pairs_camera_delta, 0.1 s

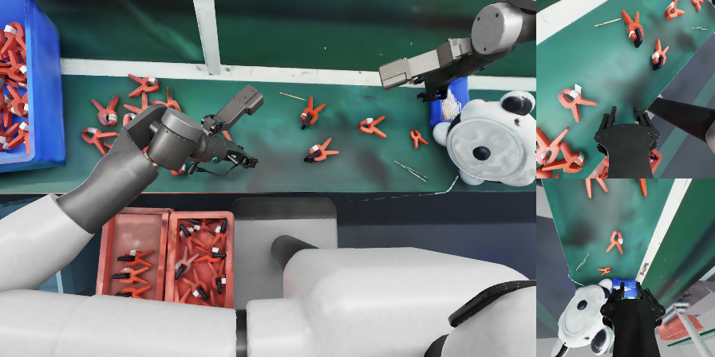R 345 -205 615, 7 -1 100, -22 -98 1, 26. L -53 -58 665, 35 1 94, 74 61 -28, 41. Camera 718, 10 -13 -99

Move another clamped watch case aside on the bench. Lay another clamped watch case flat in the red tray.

R: position x=+16 y=-10 z=-1 rotation rx=+0.5 ry=-0.3 rz=+1.2 grip=+1 | L: position x=+30 y=-16 z=+4 rotation rx=+1.3 ry=-1.3 rz=-1.6 grip=+1
